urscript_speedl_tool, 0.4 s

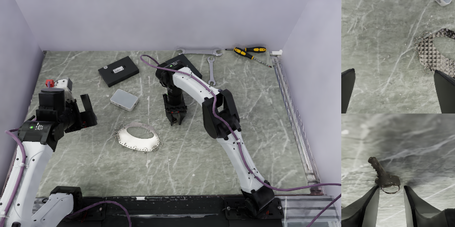R 45 940 525, 2 99 -14, 99 0 13, 28. L -276 762 426, 3 71 71, 96 -21 16, 88. Camera 952, 2 86 51, 100 -3 0

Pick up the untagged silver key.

speedl(in_tool([0.006, -0.001, 0.002, 0.00, 0.00, 0.00]), a=5) # right
rq_move(175) # right
speedl(in_tool([0.000, 0.000, 0.000, 0.00, 0.00, 0.00]), a=5) # left
rq_move(0) # left
